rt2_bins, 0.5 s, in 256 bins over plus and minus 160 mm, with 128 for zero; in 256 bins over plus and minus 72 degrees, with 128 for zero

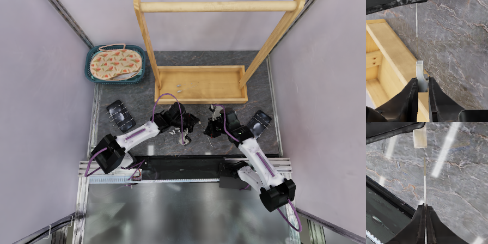R 197 -102 135, 21 61 -77, 43 -76 -48, 0. L 247 -52 134, -6 -85 -53, -33 52 -79, 8. Camera 47 10 1004, 21 2 -98, 9 -100 0

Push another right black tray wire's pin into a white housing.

0 128 128 128 128 128 128 255 120 122 128 128 128 125 255
